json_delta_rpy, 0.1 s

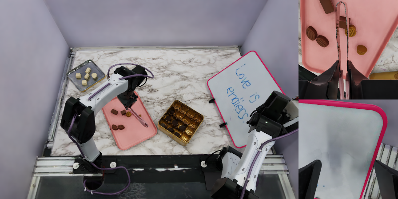R 138 -490 219, 28 -82 -50, -95 -32 0, 88. L 260 149 127, 17 26 -95, 65 -75 -8, 13. Camera -176 45 953, 50 0 -87, -1 -100 0

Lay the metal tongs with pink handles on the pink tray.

{"left": {"position": {"x": -4.8, "y": 1.3, "z": -12.7}, "rotation": {"roll": -0.1, "pitch": -0.3, "yaw": 5.8}, "grip": 0.00}}
